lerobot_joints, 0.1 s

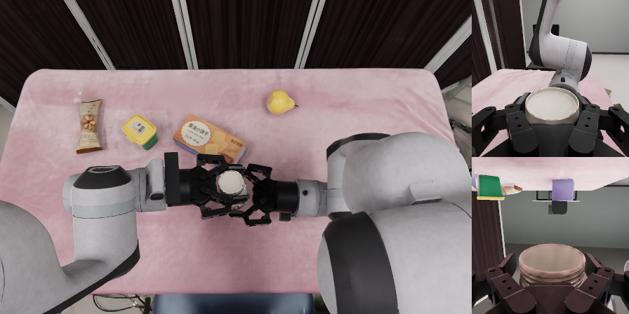R joints 22 30 -21 -142 98 78 -34, 397 7 145, 4 100 5, -100 4 -1, 85. L joints -27 0 20 -153 -99 108 108, 397 -18 223, 14 -97 -21, -99 -14 0, 54. Camera 212 -18 839, 37 2 -93, 2 -100 -1
{"right_j1.pos": 22.4, "right_j2.pos": 30.1, "right_j3.pos": -21.3, "right_j4.pos": -141.9, "right_j5.pos": 98.2, "right_j6.pos": 78.3, "right_j7.pos": -34.4, "right_grip.pos": 100, "left_j1.pos": -27.2, "left_j2.pos": 0.1, "left_j3.pos": 19.7, "left_j4.pos": -153.5, "left_j5.pos": -98.9, "left_j6.pos": 107.6, "left_j7.pos": 108.2, "left_grip.pos": 64}

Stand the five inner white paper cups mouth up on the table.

{"right_j1.pos": 23.5, "right_j2.pos": 28.6, "right_j3.pos": -21.2, "right_j4.pos": -142.8, "right_j5.pos": 98.8, "right_j6.pos": 80.7, "right_j7.pos": -33.4, "right_grip.pos": 100, "left_j1.pos": -27.2, "left_j2.pos": 0.1, "left_j3.pos": 19.7, "left_j4.pos": -153.5, "left_j5.pos": -98.9, "left_j6.pos": 107.6, "left_j7.pos": 108.2, "left_grip.pos": 64}
